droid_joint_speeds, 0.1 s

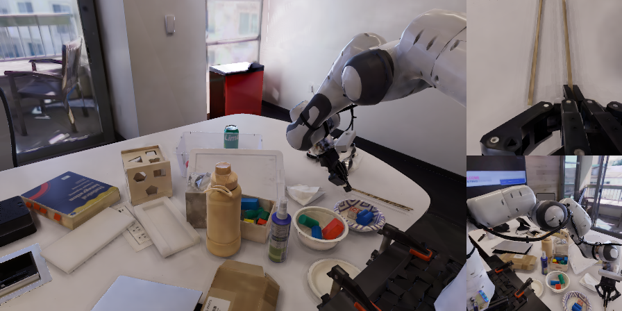R joints -22 77 -14 -63 -18 112 -36, 461 -413 27, -60 -23 -76, -32 95 -4, 5. Camera 34 517 650, 66 -59 -48, -65 -76 3

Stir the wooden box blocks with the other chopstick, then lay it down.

[-0.02, -0.01, 0.03, 0.00, -0.01, -0.02, 0.02, 1.00]
